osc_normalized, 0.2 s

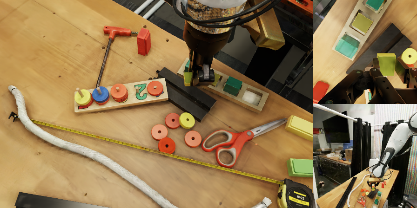R 500 13 94, 0 -1 -100, 64 77 0, 27. Camera 766 185 555, -31 -34 -89, -74 68 0

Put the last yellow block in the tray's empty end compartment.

[-0.220, 0.252, -0.053, 0.002, -0.001, -0.324, 0.99]
